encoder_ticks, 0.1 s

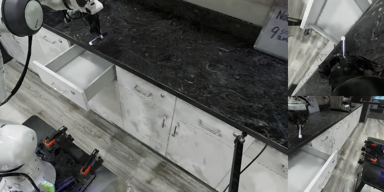R joints 21 30 1 -94 -11 126 82, 660 230 109, 10 -12 -99, 82 57 2, 16. Camera 0 -492 790, 53 35 -77, 56 -83 0
2287,2393,2056,982,1918,3476,2980,16

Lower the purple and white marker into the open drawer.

2262,2377,2092,951,1991,3467,2940,0
